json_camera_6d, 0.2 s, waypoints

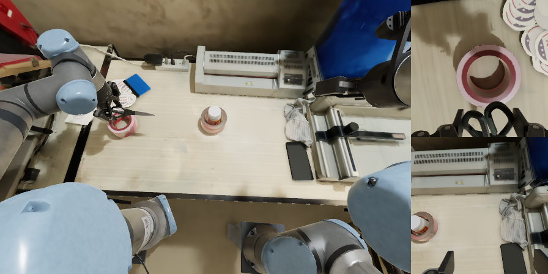R 299 -98 420, 2 -11 99, 100 8 -1, 88. L -342 -96 705, -1 38 93, 17 -91 37, 58. Camera 766, 1 -38 -92
{"right": {"position": [0.299, -0.098, 0.420], "rotation": [0.074, -0.992, -0.107, 0.997, 0.075, -0.008], "gripper": 0.088}, "left": {"position": [-0.342, -0.096, 0.705], "rotation": [-0.986, -0.158, 0.055, 0.166, -0.912, 0.374], "gripper": 0.058}}

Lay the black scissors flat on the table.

{"right": {"position": [0.299, -0.098, 0.420], "rotation": [0.074, -0.992, -0.107, 0.997, 0.075, -0.008], "gripper": 0.088}, "left": {"position": [-0.253, -0.061, 0.782], "rotation": [-0.921, -0.360, 0.150, 0.390, -0.849, 0.357], "gripper": 0.018}}
